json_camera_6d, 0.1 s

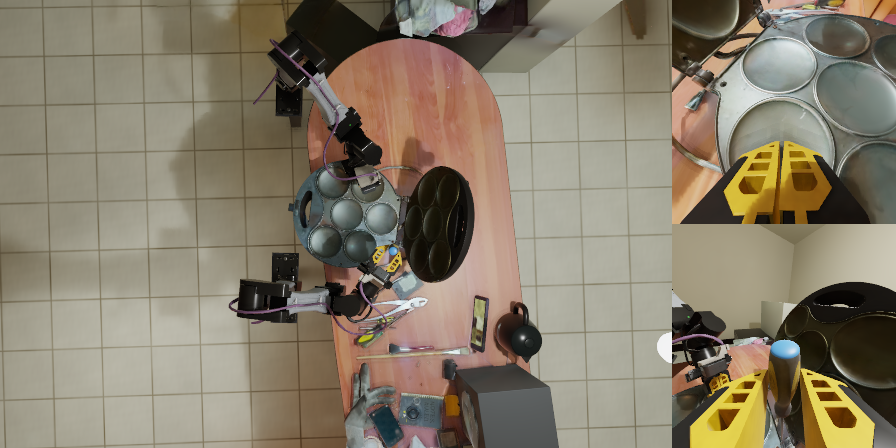R 148 73 1739, 56 -82 -10, 82 56 -10, 26. L 90 -117 1923, 24 69 68, -94 35 -2, 0. Camera 1990, 3 -1 -100
{"right": {"position": [0.148, 0.073, 1.739], "rotation": [-0.136, 0.025, -0.990, 0.819, 0.565, -0.098], "gripper": 0.026}, "left": {"position": [0.090, -0.117, 1.923], "rotation": [0.255, 0.631, -0.733, -0.936, 0.353, -0.022], "gripper": 0.000}}

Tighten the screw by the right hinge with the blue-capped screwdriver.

{"right": {"position": [0.148, 0.073, 1.749], "rotation": [-0.102, 0.029, -0.994, 0.822, 0.565, -0.068], "gripper": 0.000}, "left": {"position": [0.087, -0.127, 1.935], "rotation": [0.287, 0.659, -0.695, -0.929, 0.369, -0.034], "gripper": 0.000}}
